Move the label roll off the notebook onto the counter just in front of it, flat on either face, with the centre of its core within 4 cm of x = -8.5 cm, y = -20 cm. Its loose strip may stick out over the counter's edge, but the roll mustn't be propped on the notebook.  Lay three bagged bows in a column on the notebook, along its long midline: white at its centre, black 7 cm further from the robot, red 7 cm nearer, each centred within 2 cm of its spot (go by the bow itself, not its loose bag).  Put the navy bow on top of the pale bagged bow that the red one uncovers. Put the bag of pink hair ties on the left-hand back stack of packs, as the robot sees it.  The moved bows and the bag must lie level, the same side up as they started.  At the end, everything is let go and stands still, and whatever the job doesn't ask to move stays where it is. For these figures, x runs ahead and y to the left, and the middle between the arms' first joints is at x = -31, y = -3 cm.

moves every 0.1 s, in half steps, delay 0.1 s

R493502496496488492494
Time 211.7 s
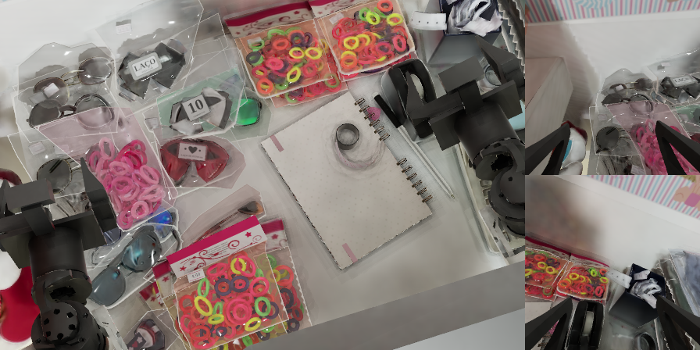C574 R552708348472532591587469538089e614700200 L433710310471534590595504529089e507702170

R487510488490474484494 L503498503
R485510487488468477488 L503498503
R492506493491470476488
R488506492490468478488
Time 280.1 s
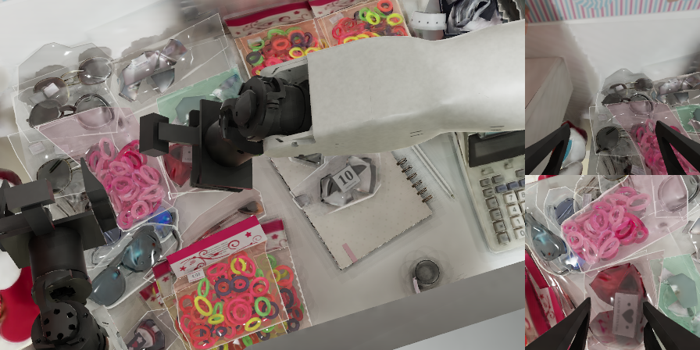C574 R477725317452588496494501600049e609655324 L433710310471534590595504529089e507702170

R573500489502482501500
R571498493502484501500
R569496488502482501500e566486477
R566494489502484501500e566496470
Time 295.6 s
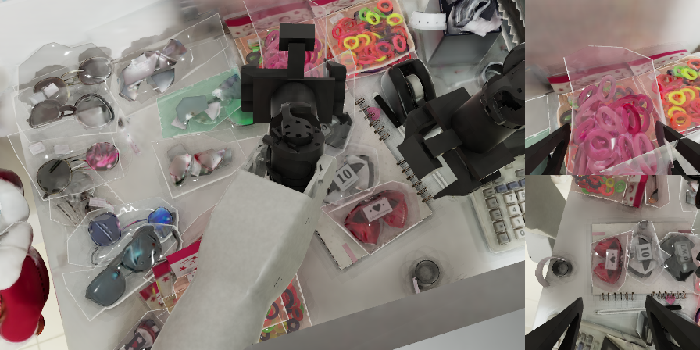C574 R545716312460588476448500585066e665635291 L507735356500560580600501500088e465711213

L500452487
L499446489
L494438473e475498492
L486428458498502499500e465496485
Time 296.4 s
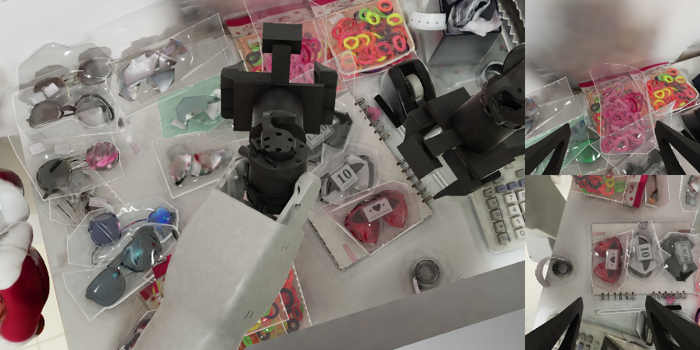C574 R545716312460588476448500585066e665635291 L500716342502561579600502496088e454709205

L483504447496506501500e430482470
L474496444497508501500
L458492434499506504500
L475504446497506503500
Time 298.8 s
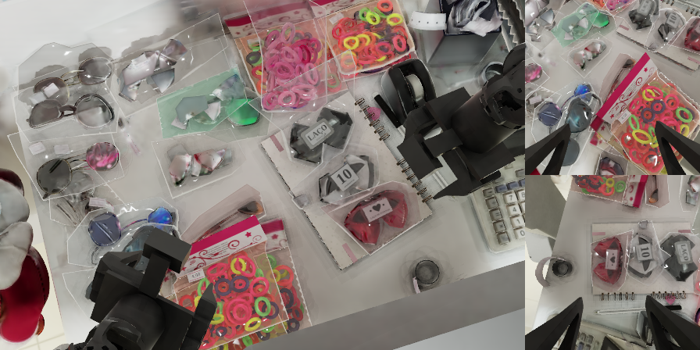C574 R545716312460588476448500585066e665635291 L470717278526577557589503455088e383647172

L463510444492514506500e468406496
L461514442492516504500
L461518436491518503500
L457530443490512505500
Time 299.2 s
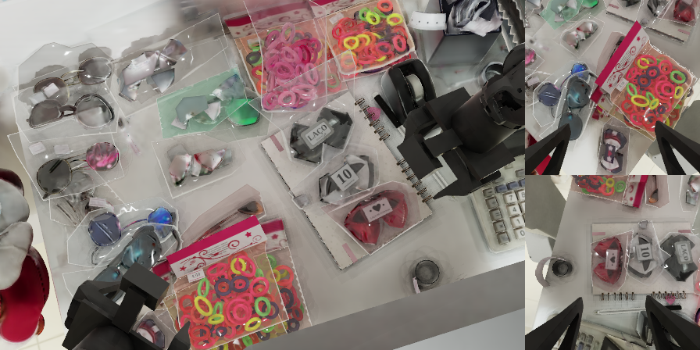C574 R545716312460588476448500585066e665635291 L464719267531581550583502445088e377631172

L464534462494508505500
L473534471495504503500
L487520481
L490516486498502499500
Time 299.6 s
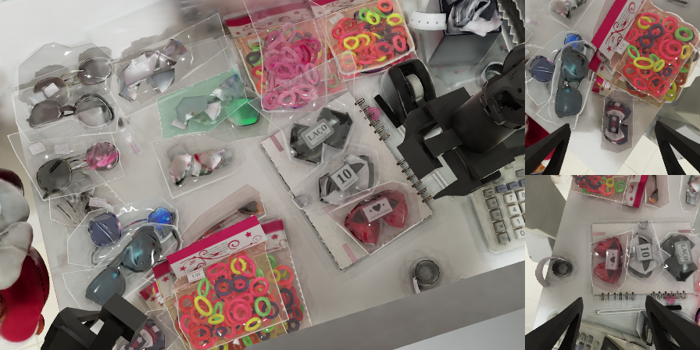C574 R545716312460588476448500585066e665635291 L458724262531583547581502442088e376622172

L490518486
L488520486497502501500
L492518487
L493514489498502499500
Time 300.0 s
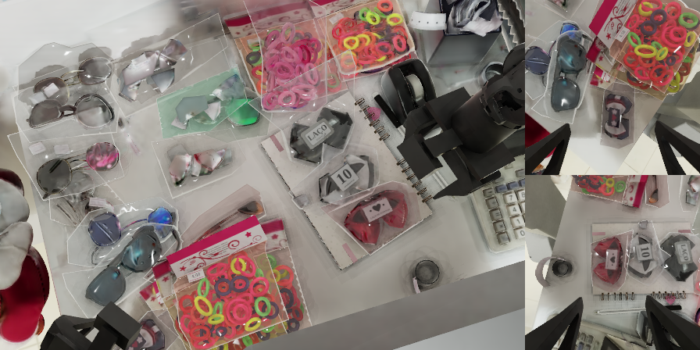C574 R545716312460588476448500585066e665635291 L456727260531583546581502441088e375621171

L493514489
L491514489497502501500
L493512489
L497508491
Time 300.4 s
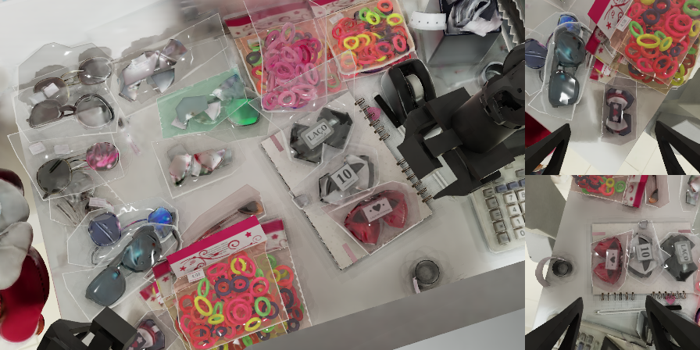C574 R545716312460588476448500585066e665635291 L455729259531584545580502440088e375621171

L500506494
L501502496
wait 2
L506508481509502492494
L511514466519502485494
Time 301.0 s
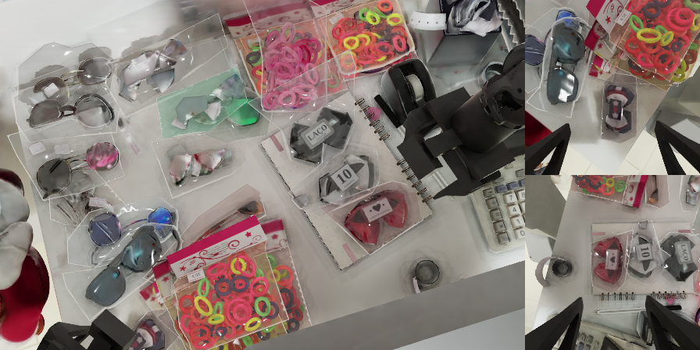C574 R545716312460588476448500585066e665635291 L456729259534581548580502439087e376620171

L507526471509500490488
L504528495501500498488
L510522522502500501488
L514518528503500499488
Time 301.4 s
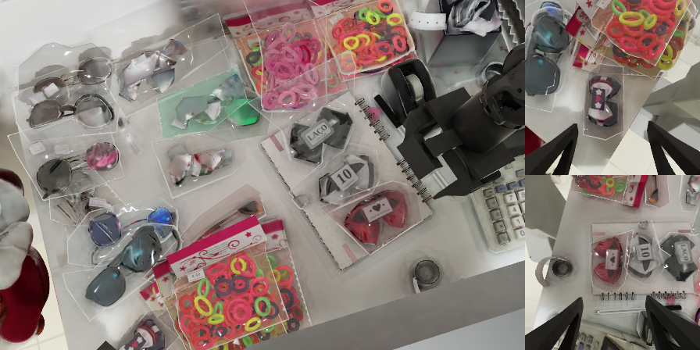C574 R545716312460588476448500585066e665635291 L457735254538578550579501439069e376622170

L512522521500498500488
L509518518500498500492
L509514518
L505506512
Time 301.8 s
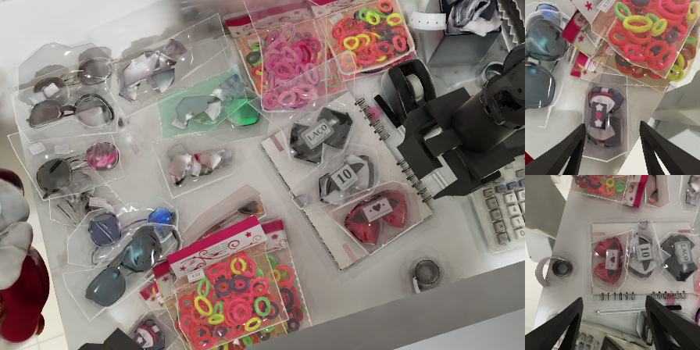C574 R545716312460588476448500585066e665635291 L459739257537578550580501439056e378629168

L503508511
L503508509
L502512513
L507510513
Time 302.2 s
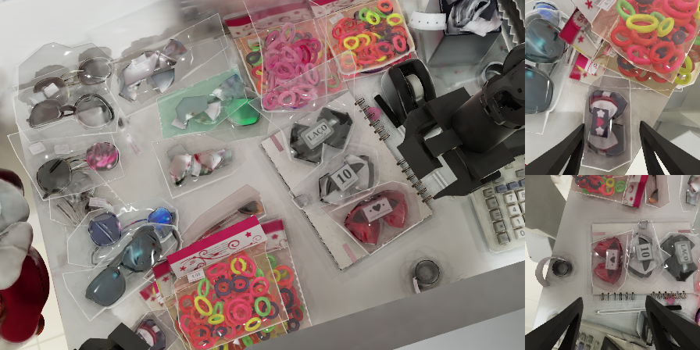C574 R545716312460588476448500585066e665635291 L460741258537578550580501439056e379633168

L505506510
L502502507
L499500504
L497500503
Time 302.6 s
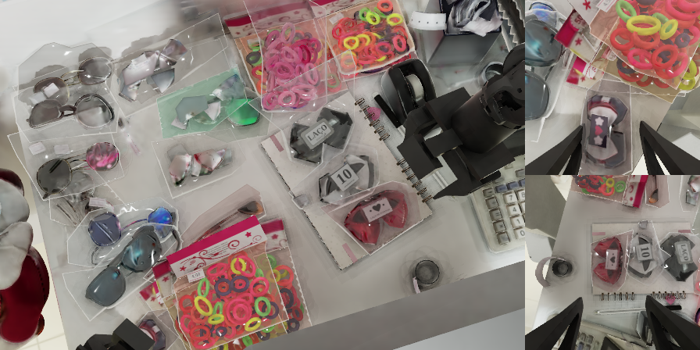C574 R545716312460588476448500585066e665635291 L460741259537578550580501440056e380635168

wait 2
L499500502500500500494
L499500502500500500494
L499500502500500500488
L499500502500500500488
L502500501500500500488
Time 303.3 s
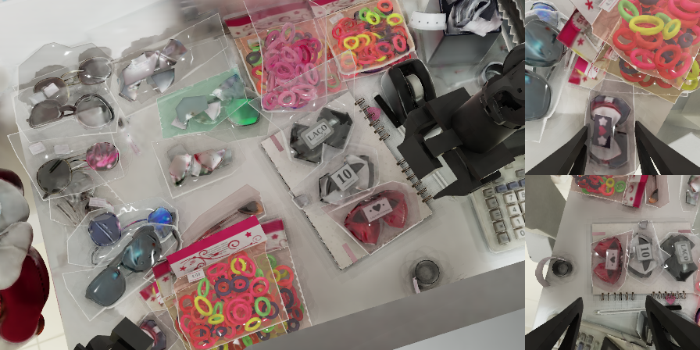C574 R545716312460588476448500585066e665635291 L460741260537578550580501439040e380635168

L501500498500500500488
L501500498500500500488
L501500498500500500488
L500500500500500500488
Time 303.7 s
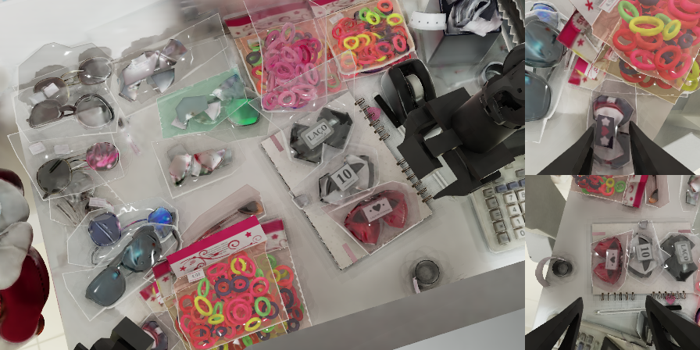C574 R545716312460588476448500585066e665635291 L460741260537578550580501439034e380635168

L500500500500500500494
L501500498500500500494
L501484498500500500494
L500466500500500500504
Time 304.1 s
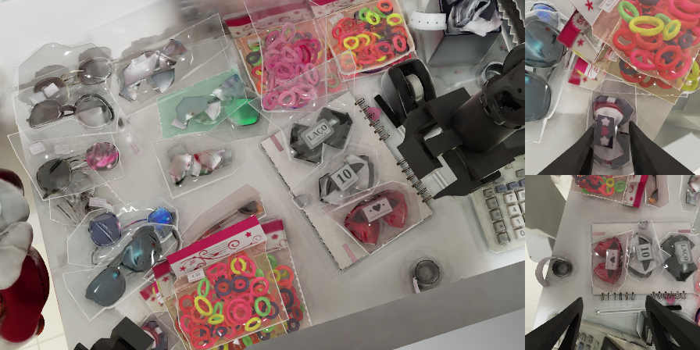C574 R545716312460588476448500585066e665635291 L461741260538578550580501439034e379633168

L501438503500492500500
L496420505501482503500
L501410509500476500500
L507410511499474497500
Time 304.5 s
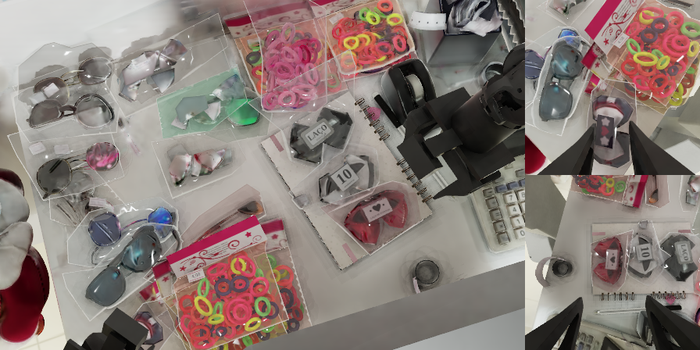C574 R545716312460588476448500585066e665635291 L460726262531577555586501449034e377627170

L512436535500476500500
L520460557500480500500
L522476563501484498500
L530486566502486494500
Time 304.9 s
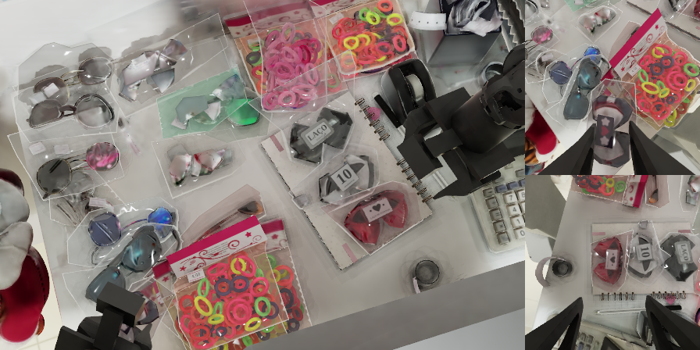C574 R545716312460588476448500585066e665635291 L462718270522578558593502463034e378630171

L527494569503486497500
L522498572503484499500
L526498577503484497500e552624516
L529498582501484496500
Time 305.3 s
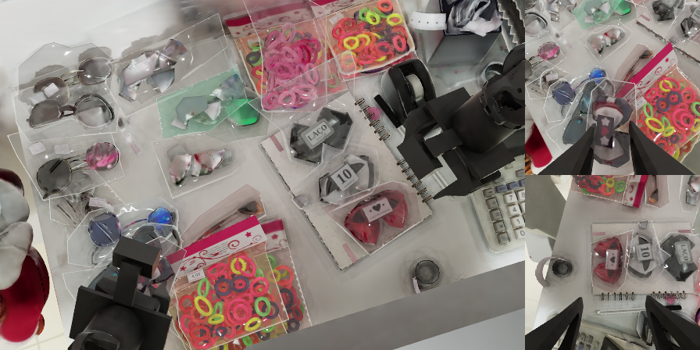C574 R545716312460588476448500585066e665635291 L466717281516578560596502471034e384649173

L526500577501486498500e554612534
L527500582501484498500e557608545
L527496588503484497500
L528496580503486497500e556590555
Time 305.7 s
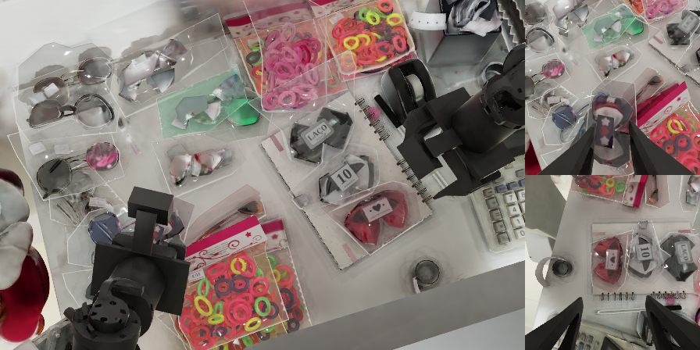C574 R545716312460588476448500585066e665635291 L468718295510578562598502482034e394668179

L528500578503486497500e559584558
L528502578501484498500
L524502572501486498500
L523510562501492496500
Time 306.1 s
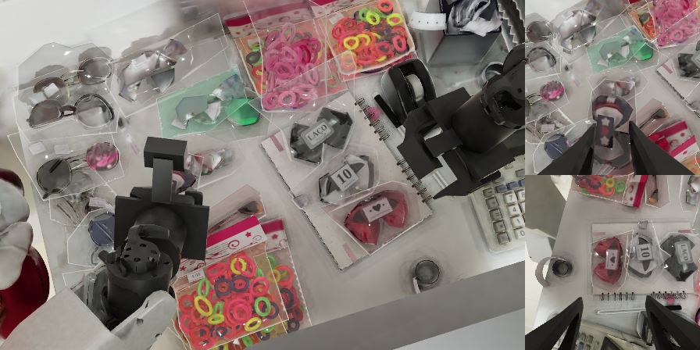C574 R545716312460588476448500585066e665635291 L472719309502578563600503493034e404682188

L518516550e519522548
L508520536500498500500e505508539
L498510527
L497506522
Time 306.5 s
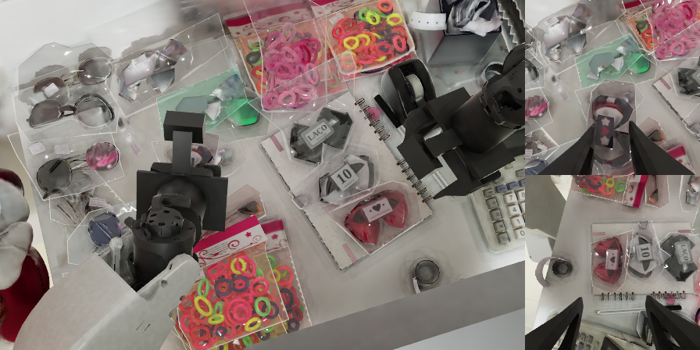C574 R545716312460588476448500585066e665635291 L475723316503578562600502493034e408687195

L503510518
L502512515
L502512513e494496519
L503510511e492494520
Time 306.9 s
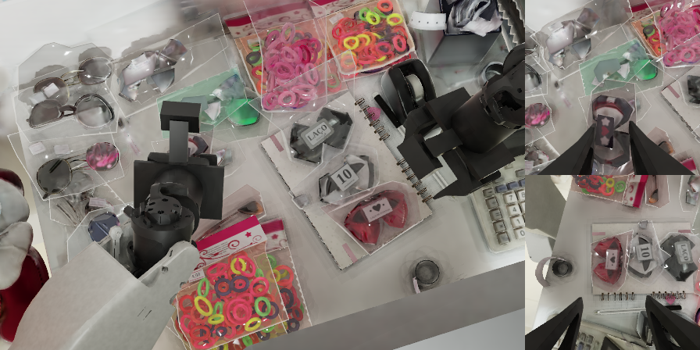C574 R545716312460588476448500585066e665635291 L475725318502578563600502494034e409687198

L499508516
L495508515
L496506511
L501502504
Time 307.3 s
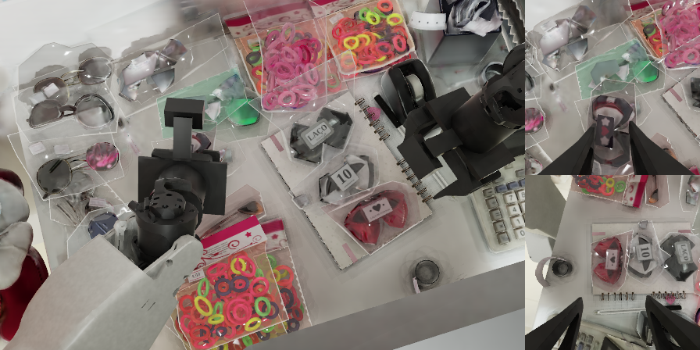C574 R545716312460588476448500585066e665635291 L475727320502578563600502494034e408687200

hold
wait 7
L501512503
L501522504
L501524503
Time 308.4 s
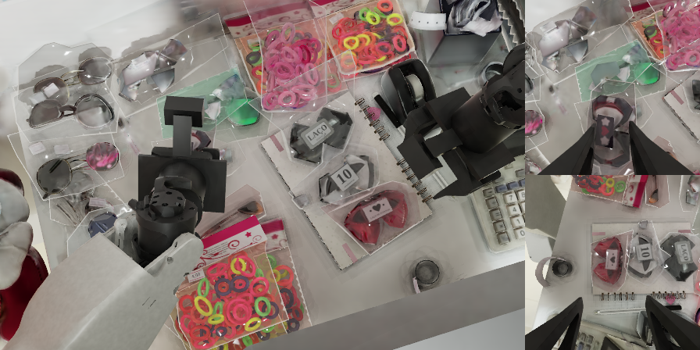C574 R545716312460588476448500585066e665635291 L475729321502578563600502494034e408687200

L502518501
L501514503
L502516501
L502516501
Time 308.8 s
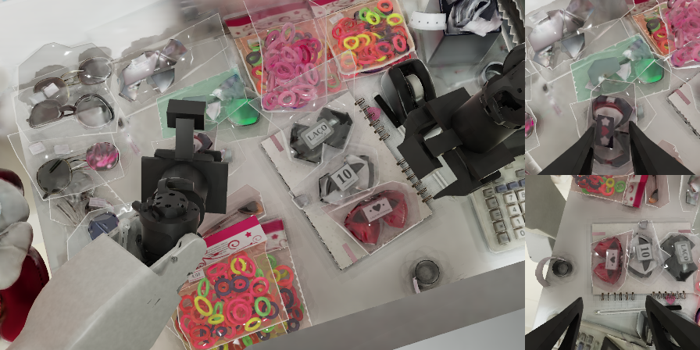C574 R545716312460588476448500585066e665635291 L475732322502578563600502494034e409688200

L500514500
L500512500
L500506500
hold
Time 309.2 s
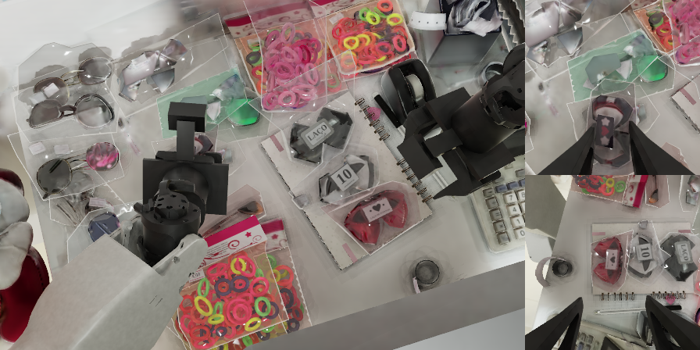C574 R545716312460588476448500585066e665635291 L475734322502578563600502494034e409688200

hold
hold
L500500500500500500524
L500500500500500500524
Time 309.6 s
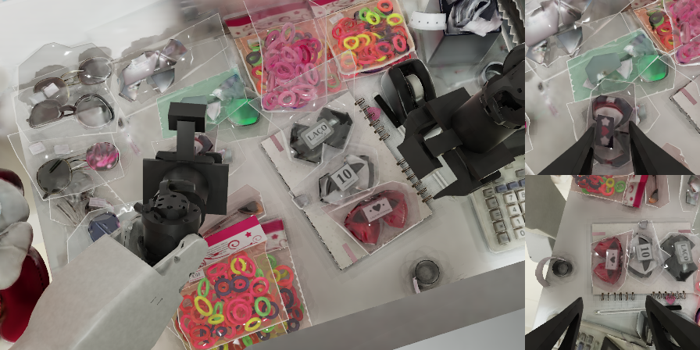C574 R545716312460588476448500585066e665635291 L475734322502578563600502494041e409688200

L500500500500500500516
hold
hold
hold
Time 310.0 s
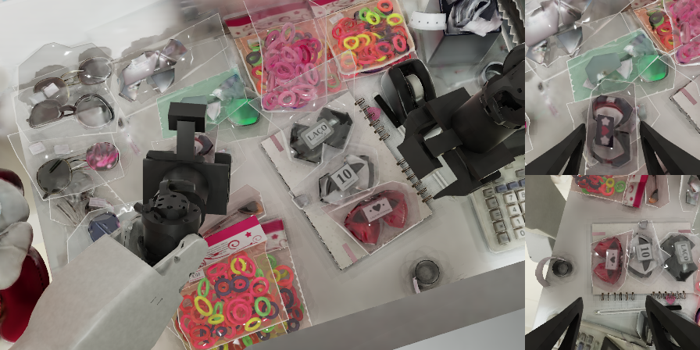C574 R545716312460588476448500585066e665635291 L475734322502578563600502494056e409688200

hold
L501488498
L501478498
L503470497
L501470496
L501462490
L506456481
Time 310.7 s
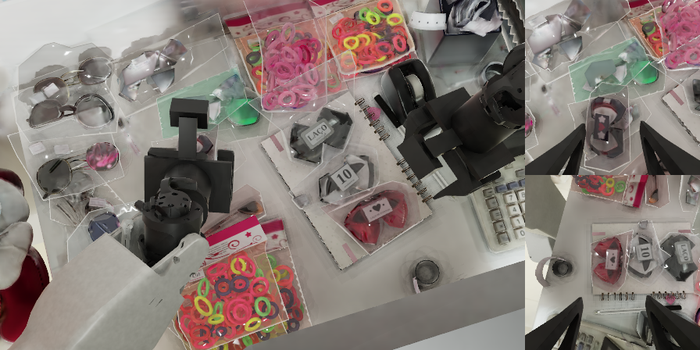C574 R545716312460588476448500585066e665635291 L477726321503577563600501494056e409688200

L511444470
L512440462
L511466470e487490494
L504490487e489492501
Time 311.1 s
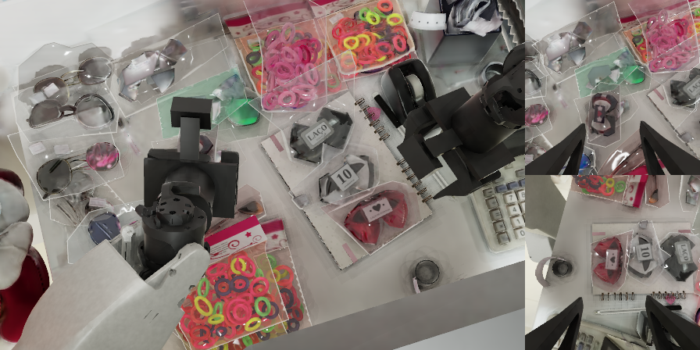C574 R545716312460588476448500585066e665635291 L479716316504577564600501494056e408687199

L495506496
L496502501
L496500501
L496500501
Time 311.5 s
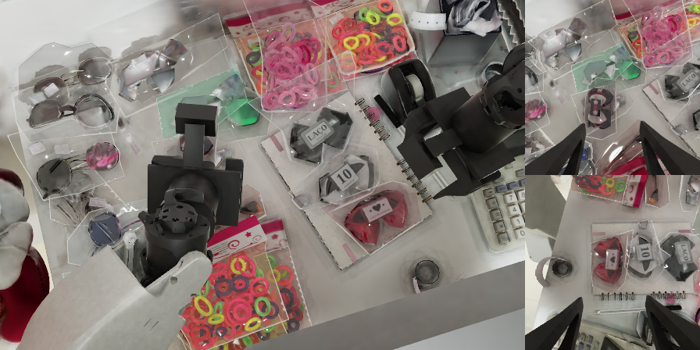C574 R545716312460588476448500585066e665635291 L479718315504578563600501493056e408687199

hold
hold
hold
hold
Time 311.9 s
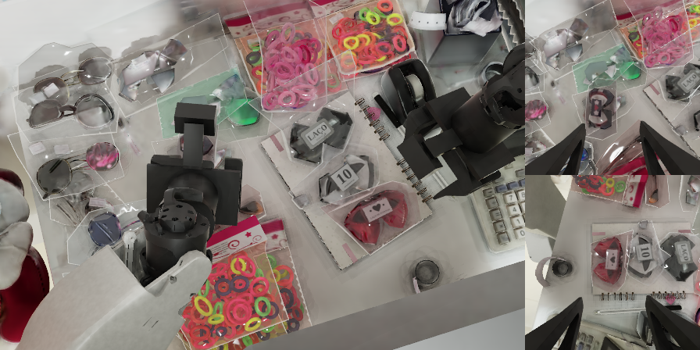C574 R545716312460588476448500585066e665635291 L479717315503578563600501493056e408687199

hold
hold
hold
hold
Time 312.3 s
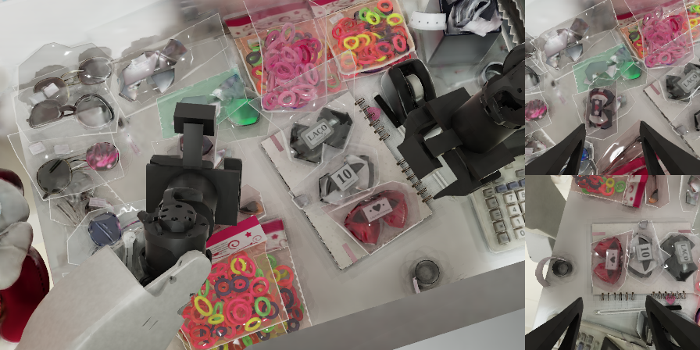C574 R545716312460588476448500585066e665635291 L479717315503578563600501493056e408687199

hold
hold
hold
hold
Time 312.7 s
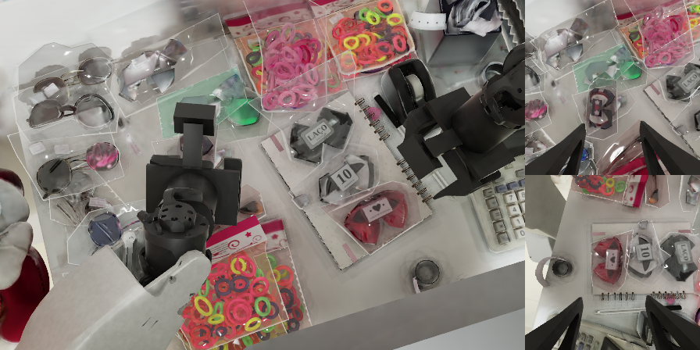C574 R545716312460588476448500585066e665635291 L479718315503578563600501493056e408687199

done
